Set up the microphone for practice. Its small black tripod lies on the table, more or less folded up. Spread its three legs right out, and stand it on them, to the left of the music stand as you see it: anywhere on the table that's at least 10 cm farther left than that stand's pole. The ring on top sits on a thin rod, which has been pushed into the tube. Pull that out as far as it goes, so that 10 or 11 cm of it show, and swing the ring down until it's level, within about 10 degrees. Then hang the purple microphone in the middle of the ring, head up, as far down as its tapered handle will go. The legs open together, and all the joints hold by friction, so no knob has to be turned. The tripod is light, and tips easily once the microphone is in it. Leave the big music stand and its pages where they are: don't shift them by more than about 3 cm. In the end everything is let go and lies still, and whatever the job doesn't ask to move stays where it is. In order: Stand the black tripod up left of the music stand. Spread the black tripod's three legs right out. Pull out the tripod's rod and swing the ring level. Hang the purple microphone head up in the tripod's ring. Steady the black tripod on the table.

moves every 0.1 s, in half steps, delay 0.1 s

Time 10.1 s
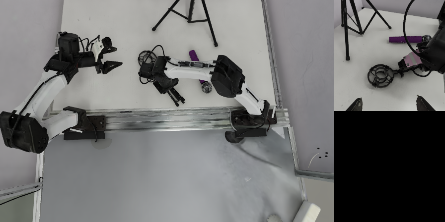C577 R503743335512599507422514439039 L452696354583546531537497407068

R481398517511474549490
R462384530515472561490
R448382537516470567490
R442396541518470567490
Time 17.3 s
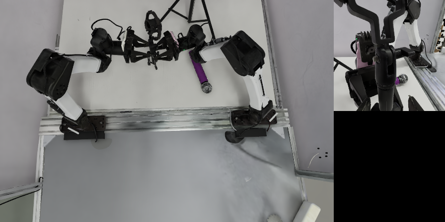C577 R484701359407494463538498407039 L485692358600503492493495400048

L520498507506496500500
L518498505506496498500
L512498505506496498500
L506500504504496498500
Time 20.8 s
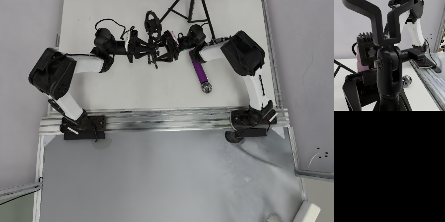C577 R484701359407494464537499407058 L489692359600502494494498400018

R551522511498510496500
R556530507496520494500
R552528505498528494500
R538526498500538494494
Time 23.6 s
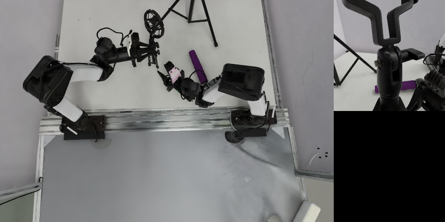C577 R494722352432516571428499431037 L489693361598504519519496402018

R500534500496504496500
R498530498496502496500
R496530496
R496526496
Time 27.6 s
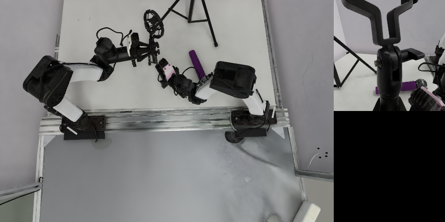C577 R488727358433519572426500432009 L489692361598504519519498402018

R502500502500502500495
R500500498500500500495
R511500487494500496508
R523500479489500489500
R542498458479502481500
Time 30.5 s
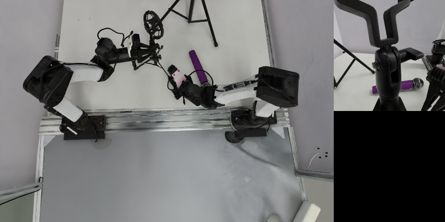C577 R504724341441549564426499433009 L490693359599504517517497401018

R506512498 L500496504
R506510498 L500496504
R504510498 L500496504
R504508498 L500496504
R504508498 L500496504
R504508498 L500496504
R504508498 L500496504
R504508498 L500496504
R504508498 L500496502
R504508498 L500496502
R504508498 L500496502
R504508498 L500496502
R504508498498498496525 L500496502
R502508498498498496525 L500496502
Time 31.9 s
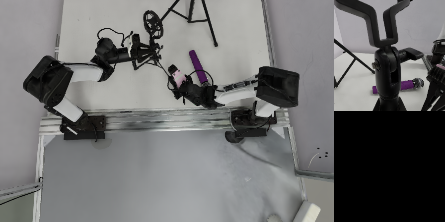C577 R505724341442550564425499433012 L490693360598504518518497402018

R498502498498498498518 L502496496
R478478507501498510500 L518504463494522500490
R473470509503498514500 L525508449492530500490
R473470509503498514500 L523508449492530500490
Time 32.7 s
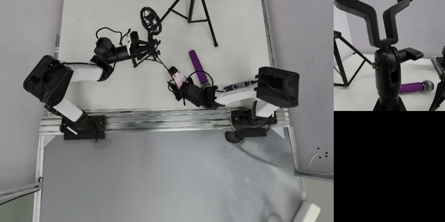C577 R505725339442552563426499433033 L489692363597503524524499403018

R512428501513502521506 L503534488498508502490
R516410507517504527508 L500562494
R520410509520506529505 L498582496498500502490
R518434509519506521500 L496574494
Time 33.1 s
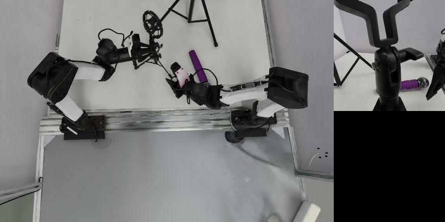C577 R504713340436540565427492433041 L490697362598504519519497402018

R513438515519506519500 L494564494
R509436521517506519500 L494546496504500498490
R507438522517506519500 L494536496506498498490
R504428528517508523500 L494532496
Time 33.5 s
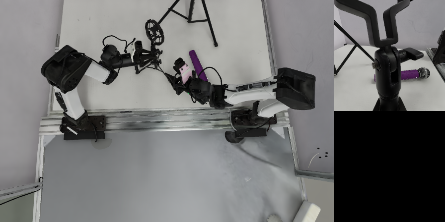C577 R503701341432526568428487432042 L490709361598506519519495402018

R502428532517508523500 L492524494
R502426536517510523500 L494516496
R502440530513508519500 L494512496
R499440524511506519505 L494514496
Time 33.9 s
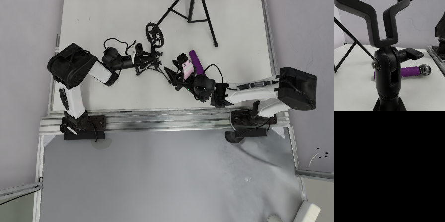C577 R502693344431515570428484432042 L490712361598505519519496402018

R499450522511506515505 L494512496
R499454522509506513500 L494514496
R499458520509504513500 L494514496
R499468518508504508500 L494514496
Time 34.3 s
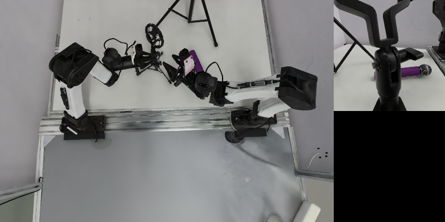C577 R501685346431506572429481433047 L490713361598504519519497402018

R501478516506504506500 L494514496
R499480514506502504500 L494514496
R497482514506502504500 L494514496
R497482514506502504500 L494514496
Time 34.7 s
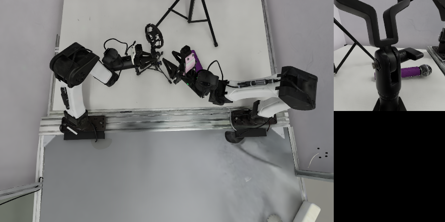C577 R501681348431501573429479433047 L490713361598504519519497402018

R497486514504502504500 L494514496
R497494512 L494514496
R497502510 L496514496
R498506508 L496514498
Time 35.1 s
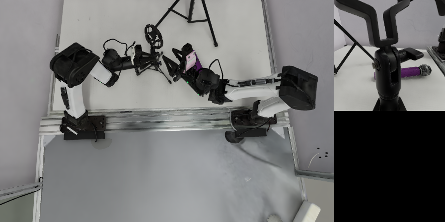C577 R501678349432498573429477433047 L489713361598503519519498402018

R498508508 L498514498
R498508508 L498514500
R498508508 L498514500
R498508504 L498514500
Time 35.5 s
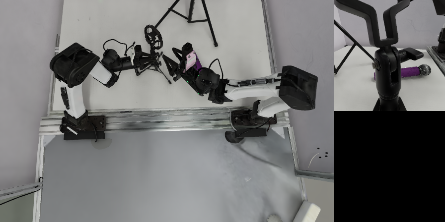C577 R502678349432497574429477434047 L489713360598503519519498402018

R498508502 L498514500
R498504500 L498514500
L498514500
L498512500
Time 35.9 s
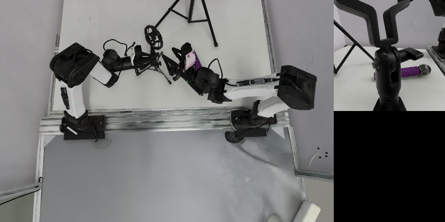C577 R501679350432498574428479434047 L489713360598503519519499402018

L498512502
L498512500
L500512500
L500510500
L500508500
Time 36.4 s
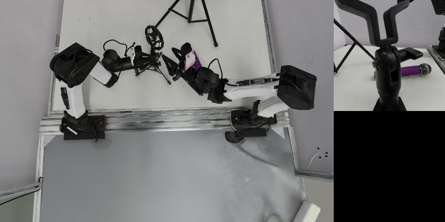C577 R501679350432498574428479434047 L489713360598504519519499402018

L500506502
L500506502
L500506502
L500504500
L500504500
L500504500
L500504500
L500504500
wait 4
R494500508
R487500515
R474498531
R464500538502498498500
R464500536
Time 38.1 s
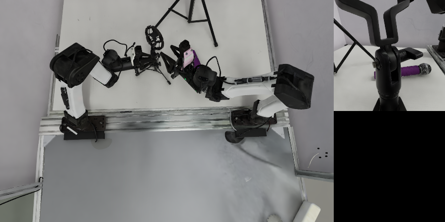C577 R499678353433498574428478434047 L489713360598504519519499402018

R468502528
R481502511
R490502501
R494504498
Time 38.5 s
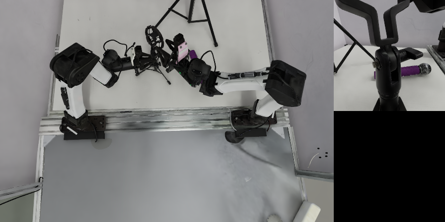C577 R495678358433497574428479434047 L489713360598504519519499402018

R496506496
R498506498500498498460
R498506498500498498460
R498506498500498498468
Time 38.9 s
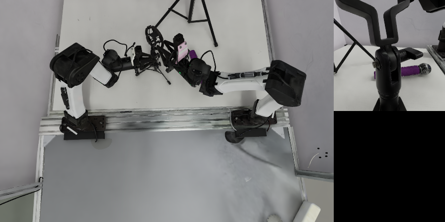C577 R495678358433497574428479434021 L489713360598504519519499402018

R498504498500498498491
R498504498500498498492
R498504498500498498492
R498486498
R498466498
R498428498
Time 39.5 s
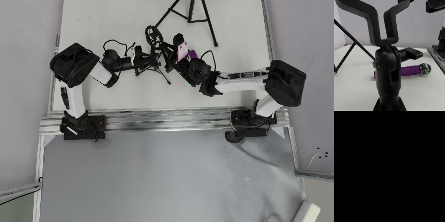C577 R495678358432497574428479433009 L489713360598504519519498402018

R500390496
R504356492 L502504500
R511324491504500508492 L500506500
R515336491507500516492 L500508500508500504490
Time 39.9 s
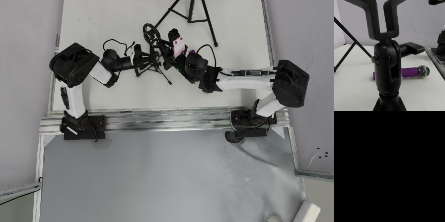C577 R492674359432506573427483434010 L489712360598503519519495402018

R519338489509500521492 L500510500508500504490
R521342489509500523492 L500510500508500504490
R523354487511500523492 L500510500508500504490
R523346487511500525492 L500510502508500504490
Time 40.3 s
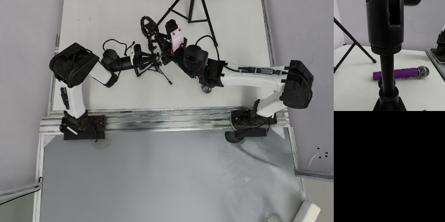C577 R491665359432510573427484434009 L489712360598502519519494402018

R527346485513500527492 L500512502508500504490
R527352487512500529492 L500512502508500504490
R533358492506502536492 L502512500508500504490
R538366496499502546492 L502512500508500504490
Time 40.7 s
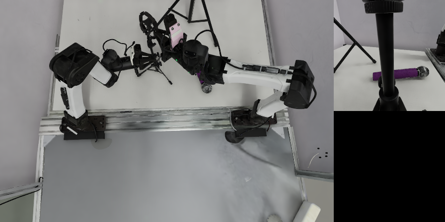C577 R491660359432511573426485434009 L489712360598502519519494402018

R548374503489502557492 L502512500508500504490
R556378509480504569492 L500512502508500504490
R557384511472504579492 L500510500508500504490
R559388511467506586492 L500510502510498505490
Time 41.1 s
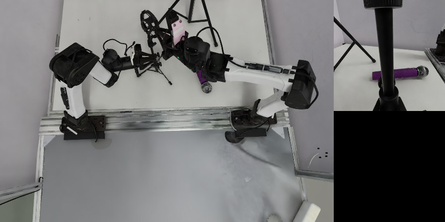C577 R492660361431514571428478435009 L489712360598503518518493402018

R561398513463506590492 L500510500510500505490
R559404513463508592492 L498510502510498505490
R557408513463508594492 L498510502510498505490
R555412511463508594492 L500510502510498505490
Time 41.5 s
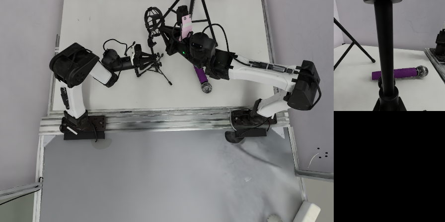C577 R496662364430514570432454443009 L489712360598503518518494402018

R551416511461508594492 L498508502510498505490
R549420511461510592492 L498508504510498505490
R546422509461510592492 L498510506508496504490
R544426506461510592492 L498508504508496504490
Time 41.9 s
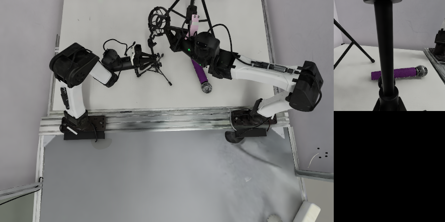C577 R500666366430514570442431456009 L489712360598503517517494402018

R540430506461510594492 L500508504508496504490
R536434504461508594492 L498510506510496505490
R532436504461508594492 L498508508510496505490
R528434502463508592492 L498508508508494504490
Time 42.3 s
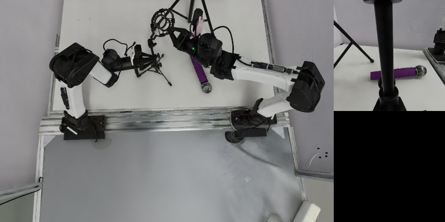C577 R503670368430513570456414473009 L489712359599503516517494402018

R524426499471508581492 L498510508508494504490
R520424497476508577492 L498508508508494504490
R516422497478508575492 L497508510510494505490
R514424497478506575492 L497510510510494505490
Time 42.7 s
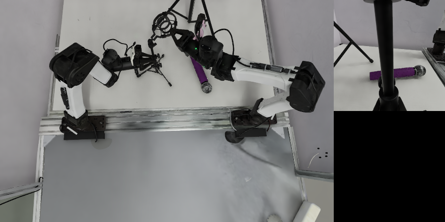C577 R504674369431513571469406487009 L489712359599503516516494401018

R514422497480506573492 L497510510510492505490
R512424499480506573492 L497510512510492505490
R510426499482506573492 L497510512510492505490
R508422498486506567492 L495508514510492505490
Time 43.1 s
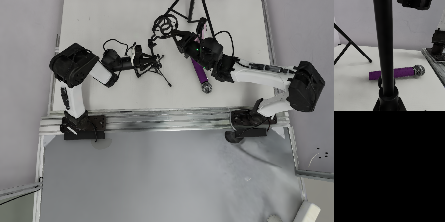C577 R505676368431513571479402497009 L489712359599503515515494401018

R508418498491506562492 L497510514510490505490
R506412498497504556492 L497508514510490505490
R506410498499504554492 L497510512510492505490
R506410498499504552492 L495510514510490505490
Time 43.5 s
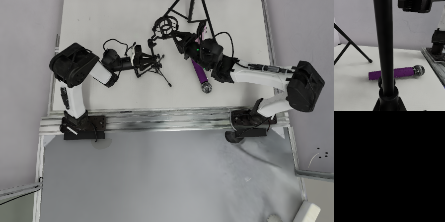C577 R505678368431513571484401502009 L489712359599503515515494401018

R506408498501504552492 L495510514510490505490
R506410498501504550492 L497510514510492505490
R506410498503504548492 L497510514510490505490
R508410500506504544492 L497510514510490505490
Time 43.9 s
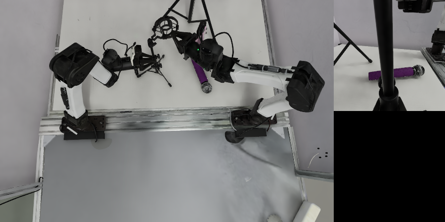C577 R505678368431513571487401506009 L489712359599503515515494401018

R508410500508504540492 L497508514510490505490
R508412502512504537492 L495510514510490505490
R508414502514504533492 L495510514510490505490
R508418502514504529492 L495510514510490505490
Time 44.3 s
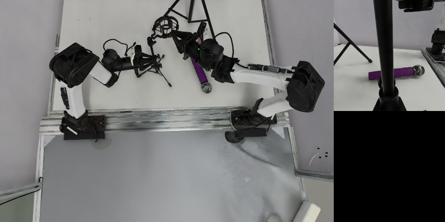C577 R505676368431511571494401510009 L489712359599503515515494401018

R508428502515504525492 L495508514510490505490
R508442502513504519492 L497508514508490502490
R506452504511504515492 L497508514508490502490
R504462504509504513492 L497508514506490502490
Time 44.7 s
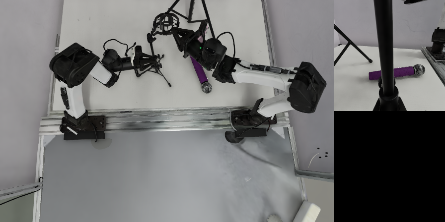C577 R506671368430505572501400507010 L490713358599503515515495401018

R504468504509504511492 L495506514506490502490
R502468504509504511492 L495508514506490502490
R504468504509504511492 L495508516506490502490
R504468504509504511492 L495506514506490502490
R504468504509504511492 L495508514506490502490
R504468504509504511492 L497508514506492502490
R502468504509502511492 L495508514506490502490
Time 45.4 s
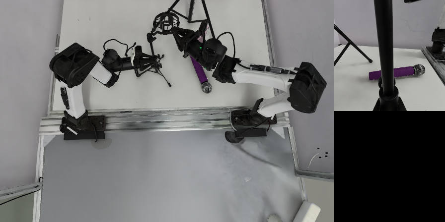C577 R506671368431504572501400507009 L490713358599503515515495401018

R502468502509502511492 L497506514506490502490
R500468502509500511492 L497508514506490502490
R500468502507500510492 L495508514506490502490
R500480502506500508492 L495508516506490502490
R500492502504500506492 L495508514506490502490
R500502502502500502492 L497506514506490502490
R500514502500500500492 L497508514506490502490
R500512502500500500540 L495508514506490502490
R500512502500500500540 L495508514506490502490
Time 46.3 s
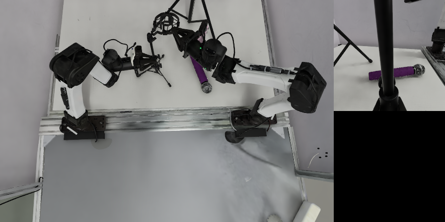C577 R506670368431504573502400507012 L490713358599503515515496401018

R498516500500500498540 L495508514506492502490
R492548496495494484529 L497506510504494502490
R490552495495494480525 L497506510504494502490
R486562493493492476513 L498506508504494502490
